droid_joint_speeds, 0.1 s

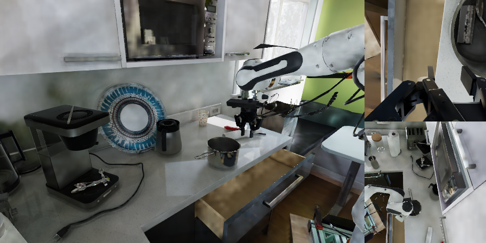R joints -39 0 -3 -111 3 104 68, 395 -344 172, -7 13 -99, 92 -38 -12, 42. Camera 323 539 561, 40 -84 -36, -90 -43 0

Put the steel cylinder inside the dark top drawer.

[0.15, 0.41, 0.05, 0.56, -0.11, -0.36, 0.24, 0.52]
